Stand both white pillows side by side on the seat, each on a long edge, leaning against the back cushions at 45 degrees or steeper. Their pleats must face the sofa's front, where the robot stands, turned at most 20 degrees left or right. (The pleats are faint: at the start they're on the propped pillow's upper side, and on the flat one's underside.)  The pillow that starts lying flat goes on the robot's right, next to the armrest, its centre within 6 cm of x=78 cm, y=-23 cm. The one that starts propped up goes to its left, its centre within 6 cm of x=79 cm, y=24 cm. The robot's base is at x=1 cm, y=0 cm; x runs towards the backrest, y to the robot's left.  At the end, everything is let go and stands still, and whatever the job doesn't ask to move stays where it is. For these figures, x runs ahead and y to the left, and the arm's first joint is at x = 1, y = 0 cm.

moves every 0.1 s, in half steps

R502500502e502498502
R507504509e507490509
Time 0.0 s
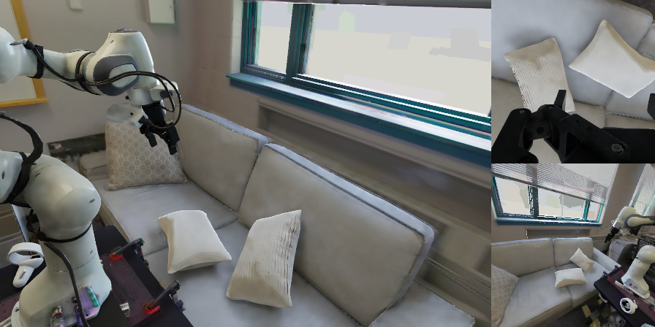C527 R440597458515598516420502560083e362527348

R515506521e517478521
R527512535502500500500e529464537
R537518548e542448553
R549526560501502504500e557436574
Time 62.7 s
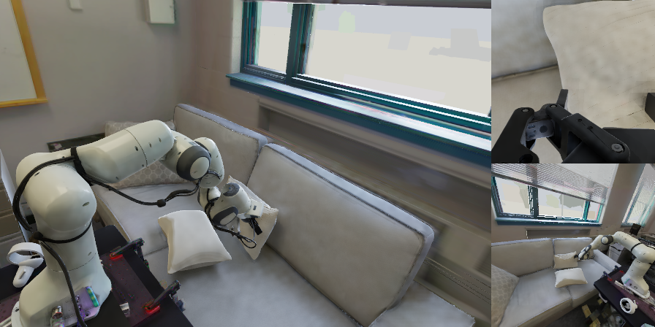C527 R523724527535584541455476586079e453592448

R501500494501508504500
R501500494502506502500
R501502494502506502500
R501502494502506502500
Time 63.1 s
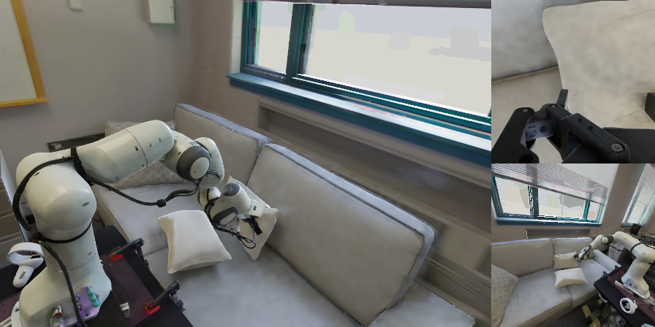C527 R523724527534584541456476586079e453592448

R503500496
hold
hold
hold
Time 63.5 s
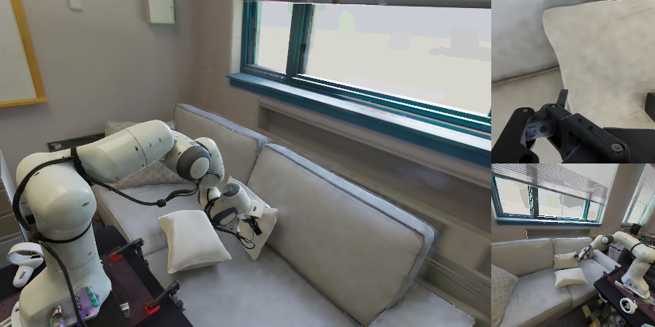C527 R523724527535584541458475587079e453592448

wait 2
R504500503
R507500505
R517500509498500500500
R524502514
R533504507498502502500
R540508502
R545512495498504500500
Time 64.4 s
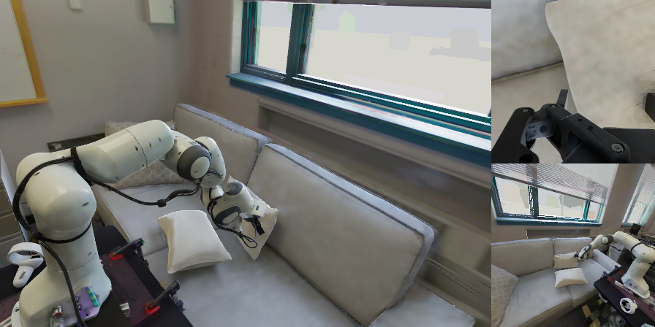C527 R527723526535585540460475588079e453592448

R546516491
R548518489498504500500
R548520491500504500500
R550520493500506498500
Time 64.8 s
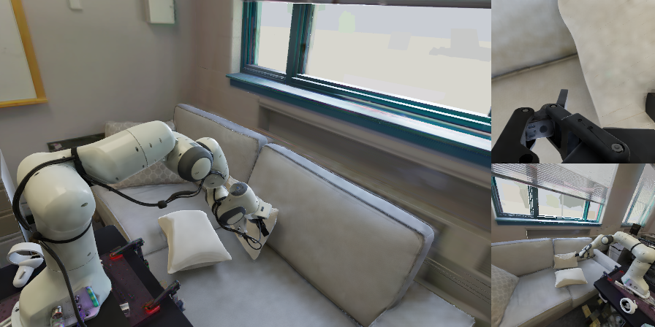C527 R532722523536585539462475589079e455593446

R549520497
R540522504
R539524508500502500500
R539524510
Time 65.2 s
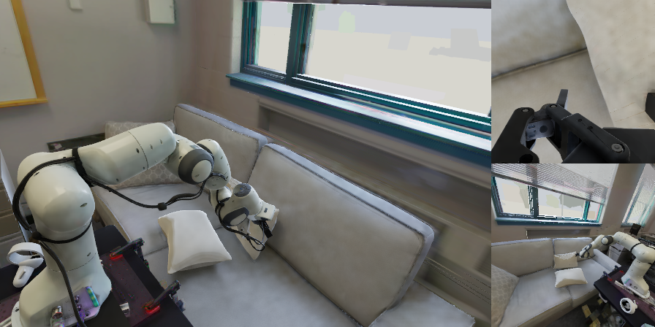C527 R536723522536585538464475590079e455594445

R543526509500504498500
R545526507
R548524505
R550522506503504496500
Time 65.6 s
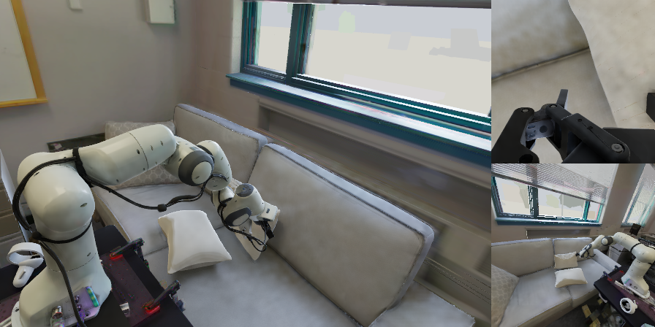C527 R537724521536586537465476590079e455595445

R547520507503504496500
R545520509503504494500
R541518510503504494500
R537516512503502494500
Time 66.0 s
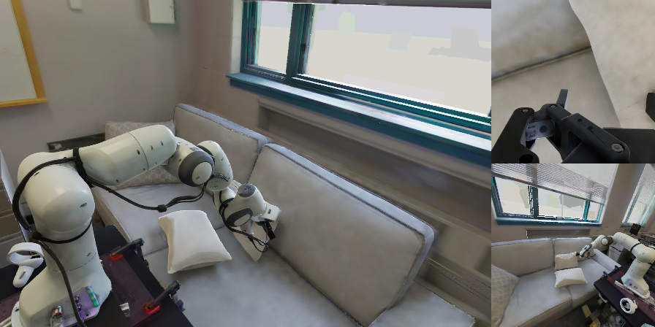C527 R539724520536586536466476591079e456596445

R534516515503502494500
R500500500500500500500
R500500500
R498498502
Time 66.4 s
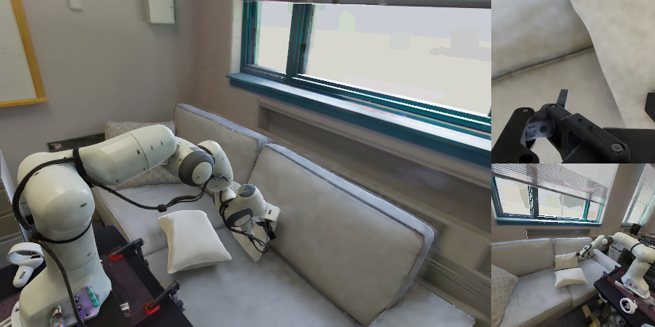C527 R539724519536586536466476591079e456595445

hold
hold
R499500504
R499500504
R499500504
R499500504
R499500504
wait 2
R489496494498496498500
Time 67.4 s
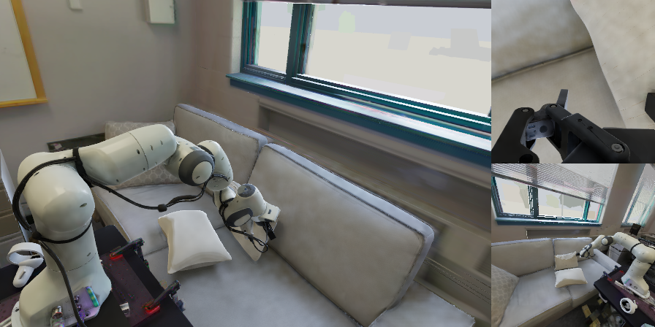C527 R539724519536586536466476591079e456595445

R476492484496492497500
R455486467493484495500
R433480451489478494500
R426478444487476494500
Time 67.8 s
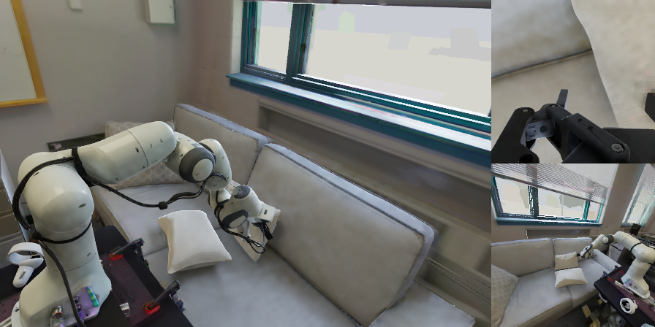C527 R534722517538585537461478589079e456591444

R412476452484470496500
R402474467484466498500
R408476478484466498500
R412478496486466498500
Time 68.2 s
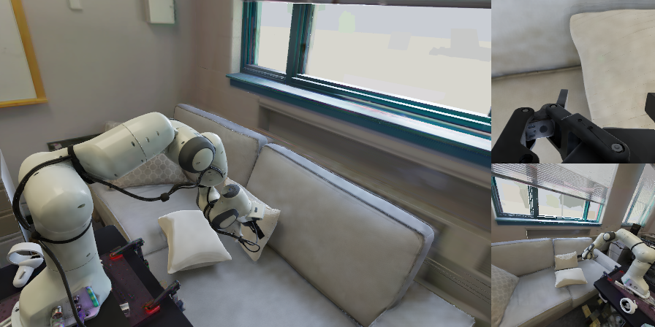C527 R522720515534586538448484584079e456583444

R413482511486466498500
R413486525486464498500
R436490519488472498500
R436492522488472498500
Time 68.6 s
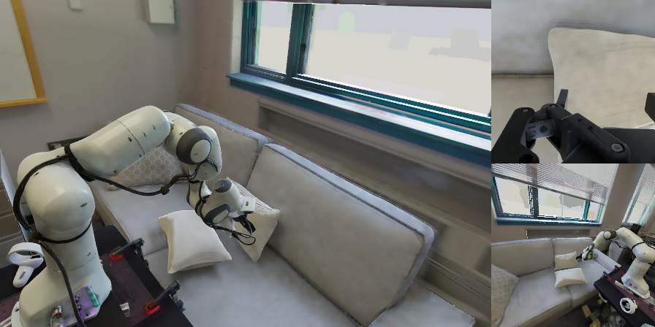C527 R511718519529587539438486577079e454578446

R436494524488470498500
R426494531486466498500
R442496519488472498500
R440496523486472498500
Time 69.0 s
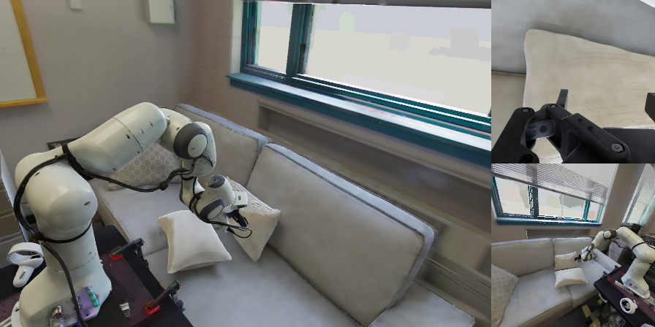C527 R501717525525588541428489569079e451576449

R436496524486470498500
R428496531484466498500
R446498520486472498500
R446498520486472498500
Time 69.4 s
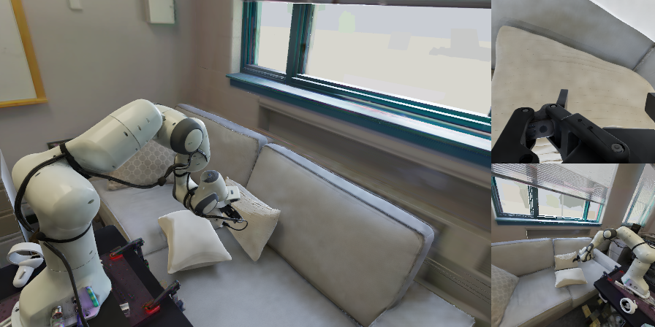C527 R489716532520589541419491558079e446574452

R444498522486470498500
R435498526484466498500
R451498519486474498500
R448498524486472496500
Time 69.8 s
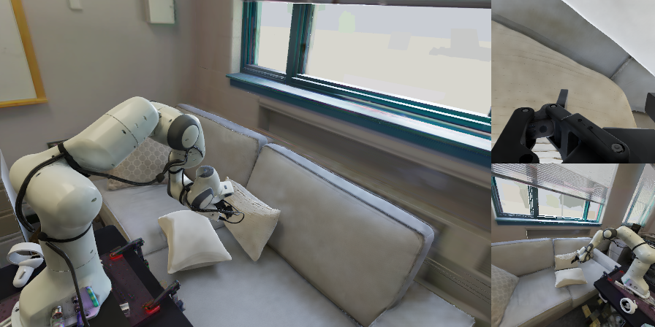C527 R479715538514590540412493547079e442573455

R445498530487470494500
R440500537487466492500
R460502526489474492500
R464506535491474491500
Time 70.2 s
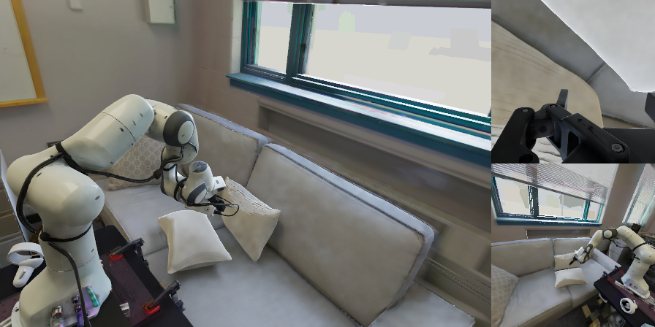C527 R468714543510591540407495535079e437571457

R467512543492474487500
R463516557495470483500
R475518547494476485500
R471526554496476485500
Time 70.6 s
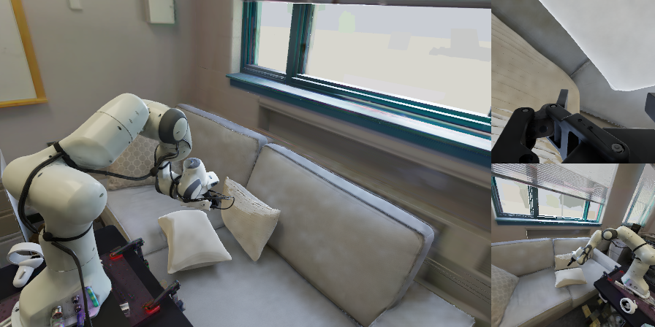C527 R460714550510591541403499525079e432572461

R472534561497474483500
R469538572499472480500
R481536560499478482500
R474536563499476482500
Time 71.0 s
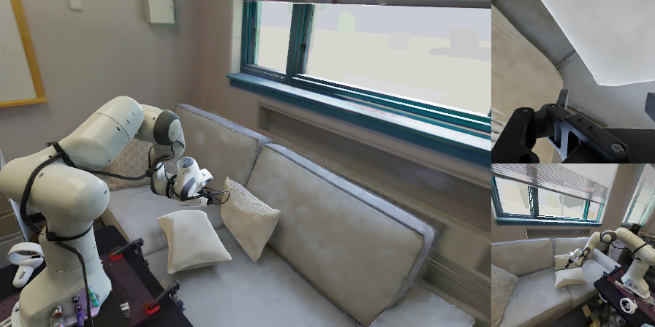C527 R453715558510590543401504515079e426576464

R471536568499474480500
R466536578501470478500
R476532563501476482500
R472534566501476482500
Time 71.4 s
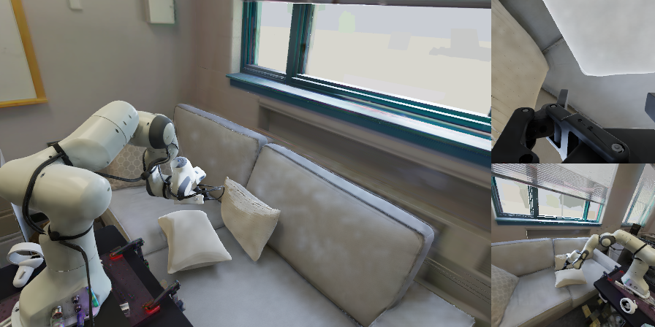C527 R446717566511589545401510505079e420582467

R471534570499474480500
R465534580501470478500
R474530567501476480500
R472532562501476482500
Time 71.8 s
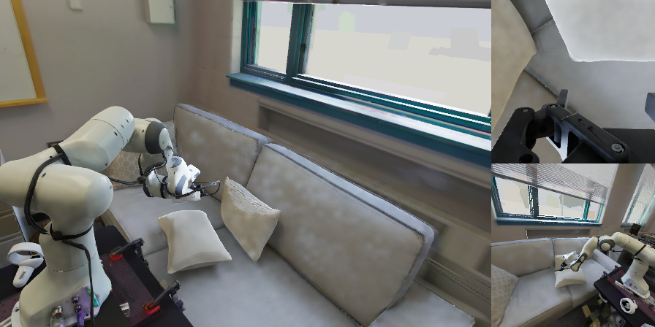C527 R439719575511587548401516494079e414589468

R477532557501478482500
R479530555501478482500
R482528552500480484500
R483526546500482484500
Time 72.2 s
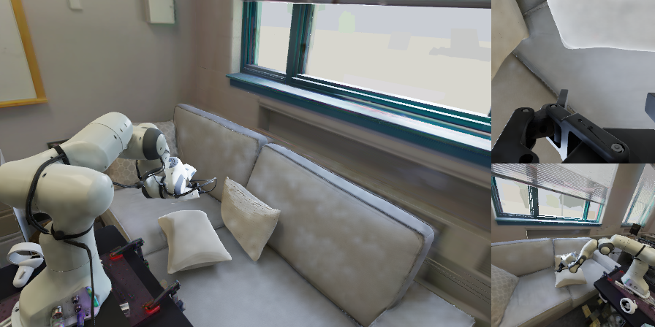C527 R434721581511586550403520487079e411595469

R488524539498484486500
R491522533498486486500
R493520529498486488500
R494518527500488488500
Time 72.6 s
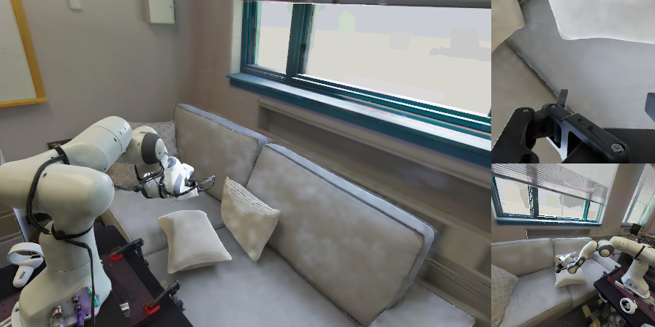C527 R432722585511585551404523483079e410599469

R494518525500488488500
R492520523498488488500
R493520519498490490500
R496518516498490490500
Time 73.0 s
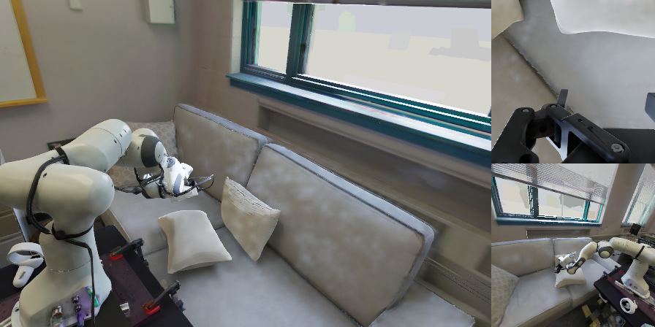C527 R431723587511585552405524481079e409601468

R500516512498492490500
R503516509498492490500
R503514507497492491500
R501514506497494491500
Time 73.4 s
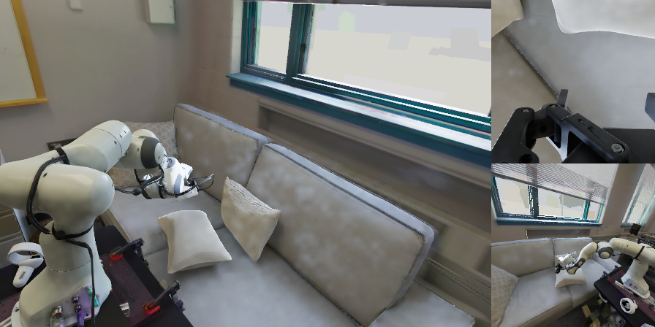C527 R431724587512585551406525479079e409603468

R501510508499494494500
R499506508501496494500
R499502508
R501498504
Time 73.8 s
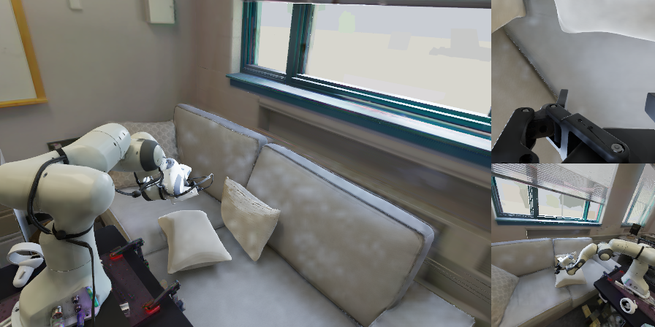C527 R431725588513585551407528477079e408605468

hold
R502496498
hold
hold
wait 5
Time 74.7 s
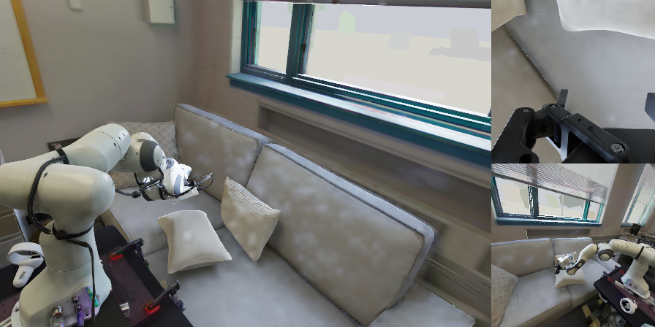C527 R431725589513584552407529477079e408606468

hold
hold
hold
hold
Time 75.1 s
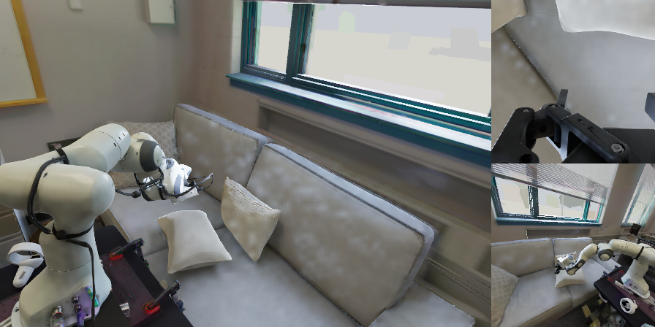C527 R431725588513585552407528477079e408606468

hold
hold
hold
hold
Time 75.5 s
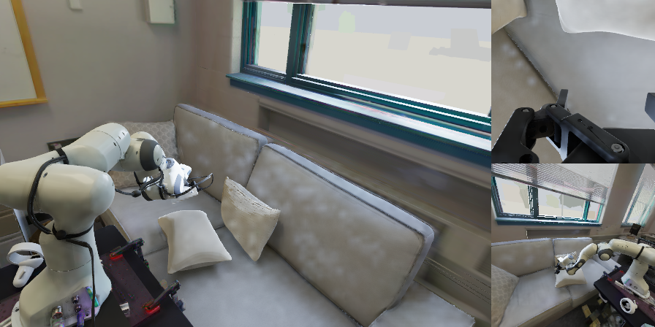C527 R431725588513585551407528477079e408605468

hold
hold
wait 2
R505522507504502501500
R510544512508504501500
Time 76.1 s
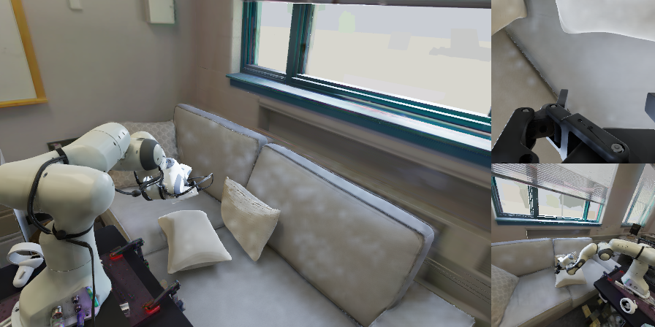C527 R431725588513585551407528478079e408606468

R517566505507506497500
R523580497503506492500
R521584483498502490500
R510578475492498487500
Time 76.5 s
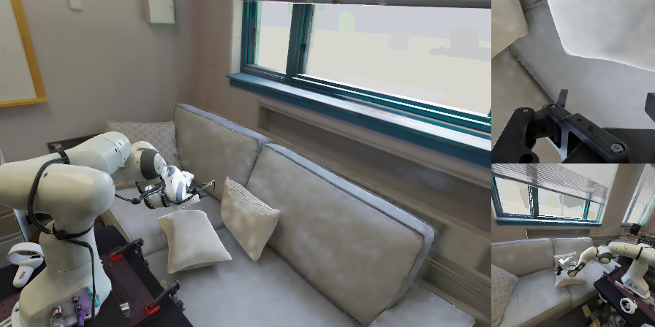C527 R435733585517585550407530480079e408613466

R493574467487490494500
R486570459484482500500
R487562455478476509500
R496562449471472516500
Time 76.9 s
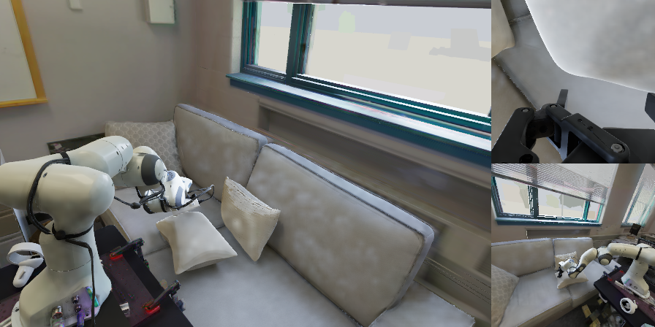C527 R432742579513588545408528471079e410617464

R509556443466470521500
R517548440464470523500
R526540423469470519500
R537540403473470516500
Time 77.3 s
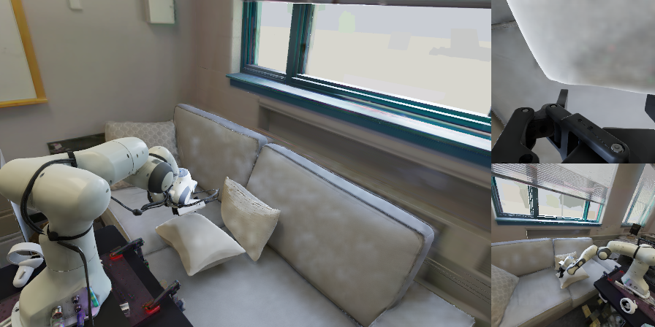C527 R432745575498594535410514459079e418616462

R544542387476472510500
R551546368476474509500
R557548353475474506500
R552548370477480503500
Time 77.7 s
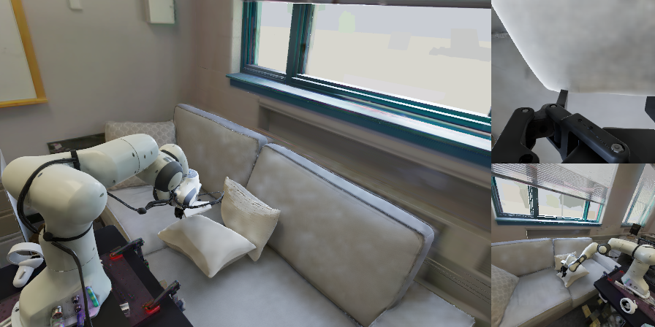C527 R435744566489595529415506448079e428610461

R556548363479480503500
R547552376480484501500
R554556363482484499500e552478478
R549560376484488498500
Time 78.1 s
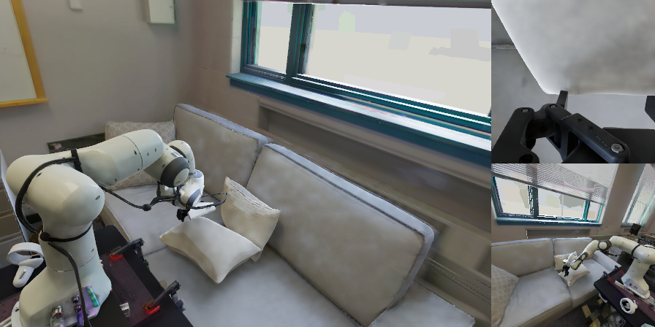C527 R438742559486595527417503444079e434604459

R558562363484488498500
R554566375484490498500
R550568386484492498500
R558570373484492498500
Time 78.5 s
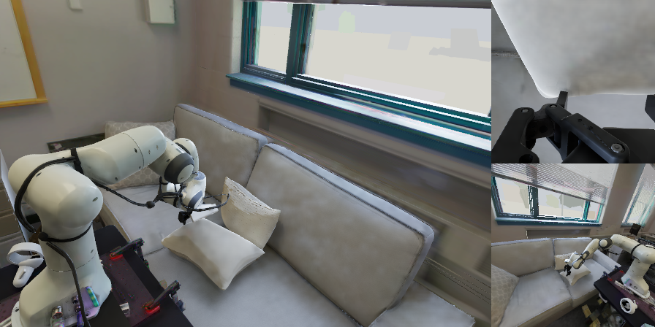C527 R441741554485595526419504441079e438600458

R553570383484494498500
R548572388484494498500
R560572376484494498500
R552572385484494498500
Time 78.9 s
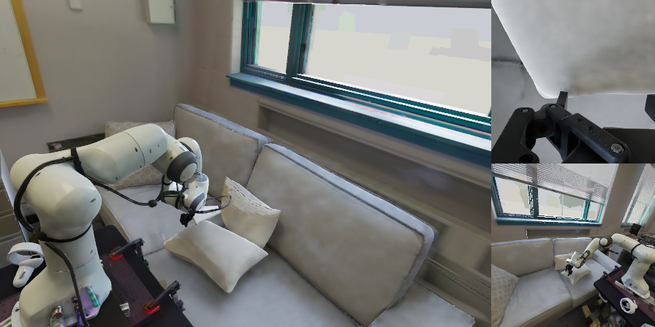C527 R444741549485595526421504439079e441597457

R567572369484494498500
R557574379484496498500
R567574367486496500500
R500500500500500500500
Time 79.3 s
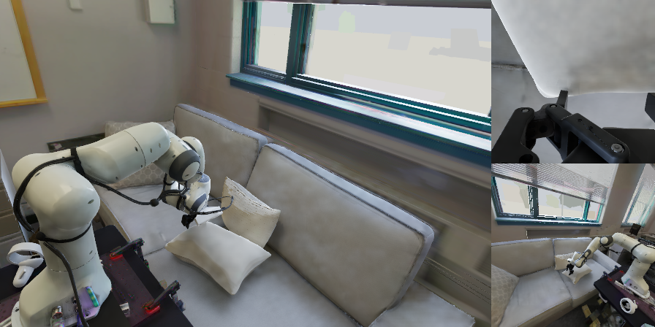C527 R446740546484595526421504438079e444595455

R500500500
R495502507
R497504506
R505504507
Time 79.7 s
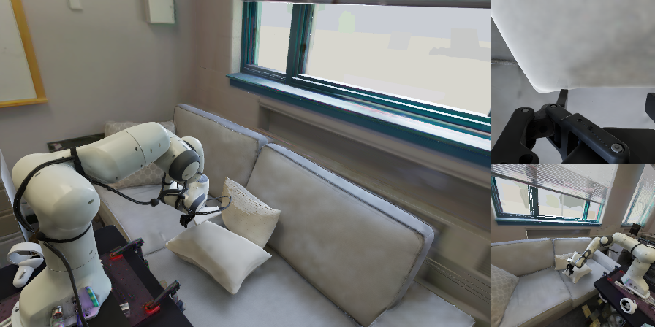C527 R443740547484595526422504438079e444595455

R514504504
R518504503
R520504503
R520504503
R506504525497498495500
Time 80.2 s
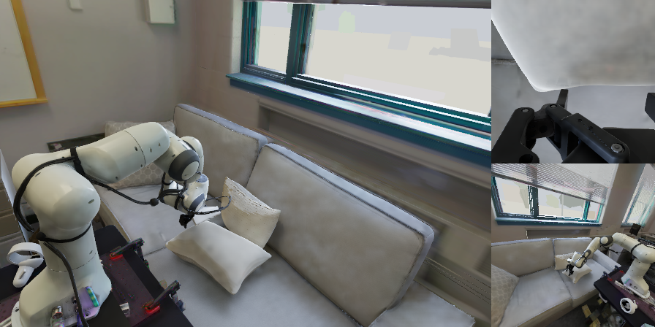C527 R443740547484595526422503438079e443595456

R492504549495492493500
R475510573493488491500
R460520589496486489500
R460532587498486490500
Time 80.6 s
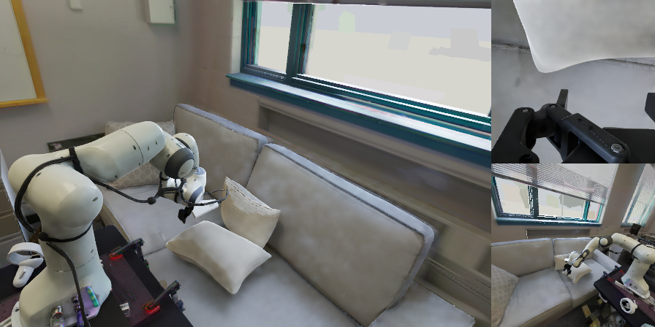C527 R439738555485596522426503433079e437597459

R470562574501486494500
R485590560503488496500
R499592544505490497500
R520596517502492498500
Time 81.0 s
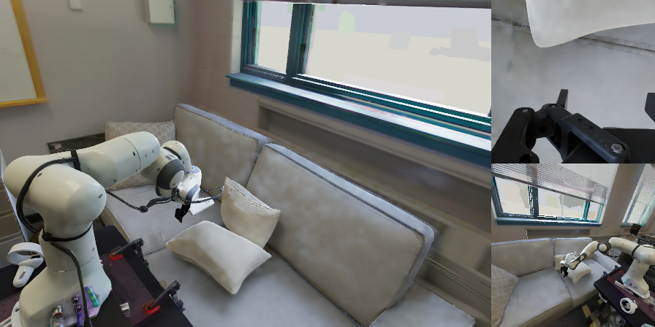C527 R434745562485597519430503429079e429609461

R537594496500494498500
R557572470497494495500
R570550456493494493500
R569528446489494490500
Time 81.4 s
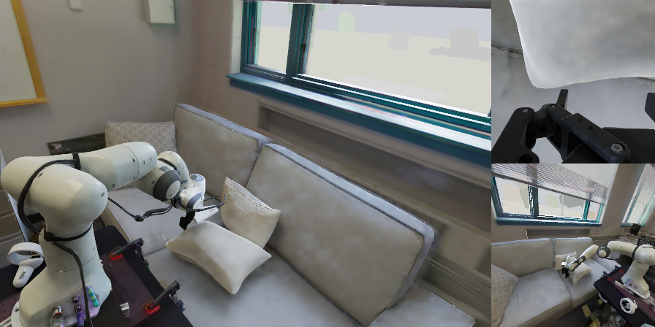C527 R439754558486598516431502428079e425618459

R554516454491494495500e506490501
R556512442489494494500e513474506
R558510426487494494500
R565510409485496492500
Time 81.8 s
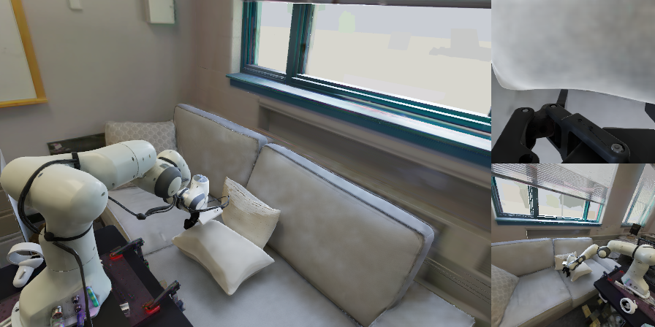C527 R446755555489598514432503427079e426617459

R563514407485498492500
R582518387483496491500
R600526366481496489500
R597532367483498491500
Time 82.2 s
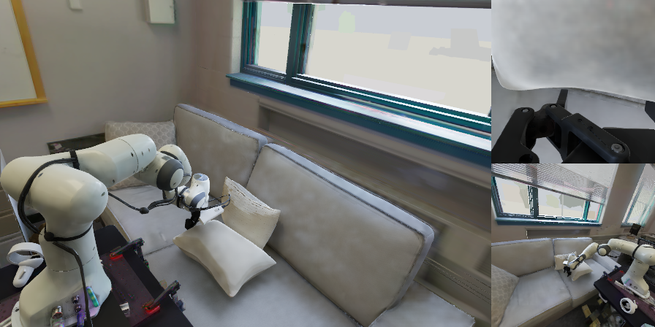C527 R451754549492599511432503427079e428611460

R585532382485498494500
R558516410492496497500
R528504439496494499500
R530500436496494499500
